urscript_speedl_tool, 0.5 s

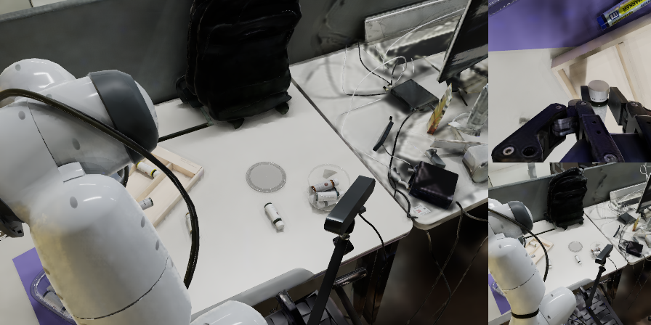R -290 907 648, 18 98 10, -52 0 86, 22. Camera 1002, 0 75 66, 100 0 0

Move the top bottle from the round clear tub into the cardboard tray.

speedl(in_tool([0.003, 0.000, 0.011, -0.01, 0.01, -0.01]), a=5)
rq_move(219)
